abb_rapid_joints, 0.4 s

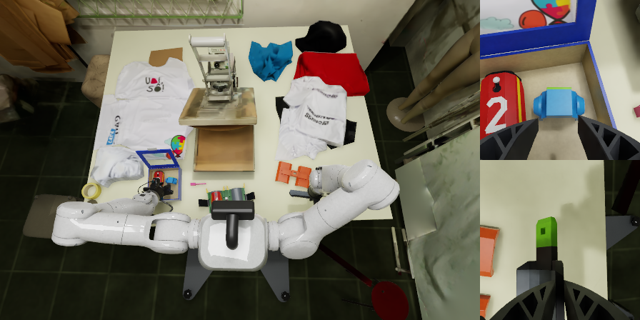R joints 60 -57 -117 -131 -131 -8 -21, 189 -360 163, -13 -5 -99, -99 3 13, 6. L joints 98 22 -30 -126 -91 -17 16, 257 390 105, 57 -5 -82, -9 -100 0, 42. Camera -15 -31 1343, 32 2 -95, 2 -100 -1
T_ROB_R: MoveAbsJ [60.5,-57.0,-116.5,-130.6,-130.5,-7.8,-21.2], vmax, fine, tool0;
T_ROB_R: g_MoveTo 5.9;
T_ROB_L: MoveAbsJ [98.4,21.8,-30.3,-126.4,-91.2,-17.0,15.8], vmax, fine, tool0;
T_ROB_L: g_MoveTo 42.0;

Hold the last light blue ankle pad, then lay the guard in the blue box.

T_ROB_R: g_MoveTo 0.0;
T_ROB_L: MoveAbsJ [99.1,17.1,-32.5,-123.6,-90.0,-14.3,17.2], vmax, fine, tool0;
T_ROB_L: g_MoveTo 43.2;
